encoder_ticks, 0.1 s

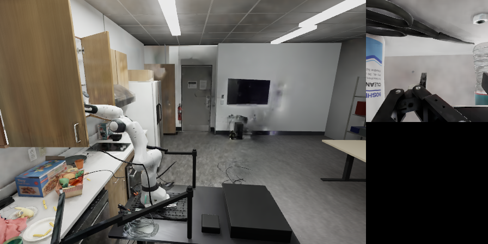R joints -27 29 19 -57 8 145 -19, 853 -192 597, 88 0 -47, 0 100 0, 75. Camera -377 1211 887, 9 -97 -23, -100 -10 0
1746,2379,2259,1398,2138,3703,1827,75

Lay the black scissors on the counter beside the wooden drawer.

1757,2445,2270,1460,2136,3704,1804,75
